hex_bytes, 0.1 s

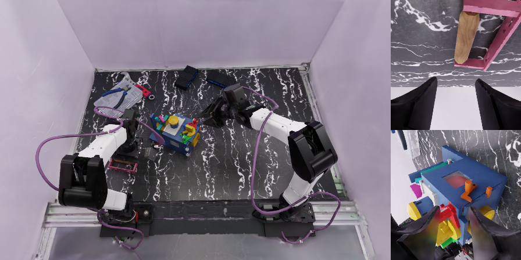R 22 825 531, -63 64 44, 58 77 -28, 37. L -320 891 408, -21 98 6, -11 4 -99, 47. Camera 962, -1 87 50, 100 1 0

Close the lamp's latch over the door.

80680F81980080080091E8047FF8237F77ED830737
